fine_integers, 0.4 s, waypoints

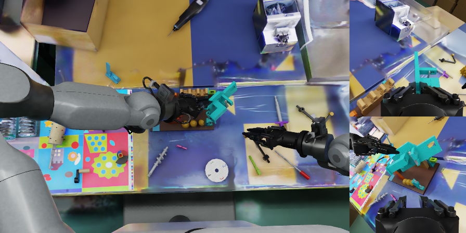R 339 -221 172, 32 70 -64, 51 -70 -50, 29. L 441 -100 193, 31 -72 -62, -73 -60 33, 10. Camera 136 23 1135, 26 -1 -96, -3 -100 0
33928,-22079,17217,-23039,-5004,-6685,2881,44138,-9987,19302,22230,-8416,8000,982

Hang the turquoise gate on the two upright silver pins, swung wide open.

35290,-27092,16403,-22799,-8700,-7417,2963,43291,-13931,18903,21163,-12230,8184,0
